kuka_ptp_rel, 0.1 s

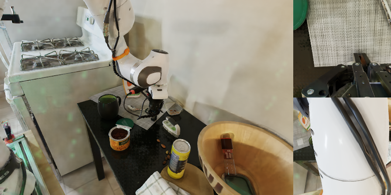R joints 0 34 -1 -118 1 152 79, 584 -17 16, -1 0 -100, 99 15 -1, 9. Camera 124 -424 537, 59 60 -54, 73 -68 5

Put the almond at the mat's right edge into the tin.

PTP_REL {A1 0.01, A2 -0.51, A3 -0.02, A4 -0.27, A5 -0.01, A6 -0.25, A7 0.01}
GRIP(0.0)
